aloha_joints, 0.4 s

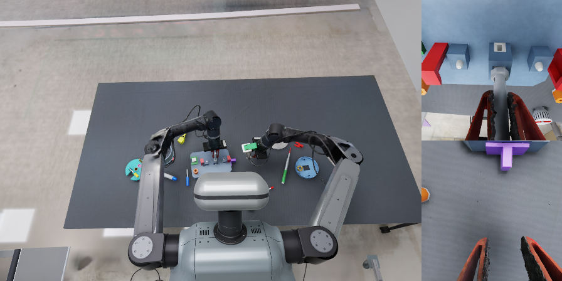R joints 30 139 -66 -7 -72 -24, 412 -158 121, -2 26 -97, 99 10 1, 23. L joints -30 174 -105 -10 91 -75, 407 30 116, -38 -4 -93, 11 -99 0, 12. Camera 23 44 1189, 40 1 -92, -3 -100 -2
[-0.530, 3.030, -1.835, -0.171, 1.588, -1.315, 0.13, 0.524, 2.432, -1.159, -0.121, -1.260, -0.413, 0.26]

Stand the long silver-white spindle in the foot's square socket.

[-0.521, 3.031, -1.837, -0.158, 1.584, -1.308, 0.00, 0.524, 2.432, -1.159, -0.121, -1.260, -0.413, 0.26]
